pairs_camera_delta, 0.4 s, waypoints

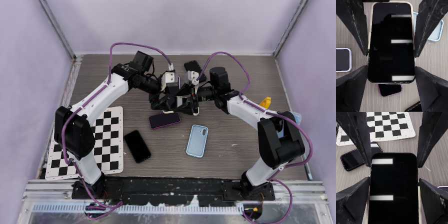R 36 -41 909, -97 9 21, 3 -86 52, 75. L 2 -47 900, 80 32 50, -2 86 -52, 71. Camera 956, -2 -50 -87

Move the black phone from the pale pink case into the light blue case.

R: position x=+0 y=+1 z=+1 rotation rx=-0.1 ry=-0.1 rz=+0.1 grip=-40 | L: position x=+5 y=-4 z=-9 rotation rx=+0.0 ry=-3.5 rz=+2.6 grip=-16
